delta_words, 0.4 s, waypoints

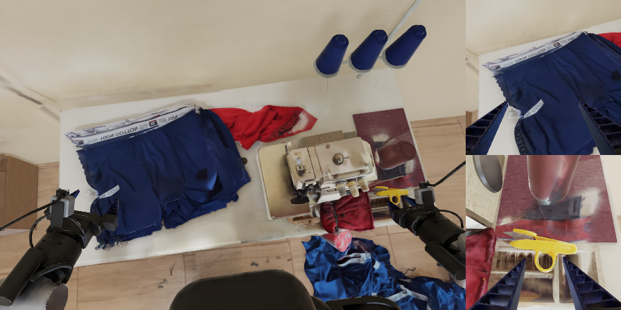R 520 955 115, -12 77 63, 98 0 19, 55. L -356 788 105, 12 59 80, 99 2 -16, 103. Camera 978, 0 96 26, 100 0 0

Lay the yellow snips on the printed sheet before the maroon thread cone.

R down 5 away 3 tipaway 0 open 1
